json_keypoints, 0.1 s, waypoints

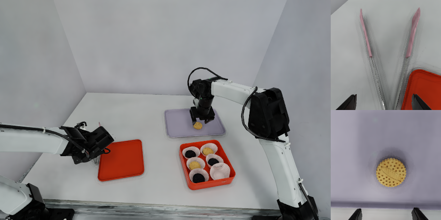R 438 -173 69, 16 0 -99, 16 -99 2, 60. L 250 321 75, 59 38 -71, 52 -85 -2, 66. Camera -167 -9 655, 76 1 -64, 3 -100 1
{"right": {"points": [418.7, -173.0, 187.5, 431.7, -133.3, 68.2, 444.0, -211.9, 69.9]}, "left": {"points": [179.3, 275.9, 160.1, 272.7, 284.6, 73.9, 227.8, 357.7, 75.3]}}

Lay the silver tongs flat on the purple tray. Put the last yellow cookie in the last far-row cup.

{"right": {"points": [445.5, -177.5, 182.8, 453.9, -136.1, 63.5, 468.4, -215.3, 64.2]}, "left": {"points": [179.7, 275.0, 159.8, 272.2, 284.0, 72.8, 228.3, 356.4, 74.8]}}
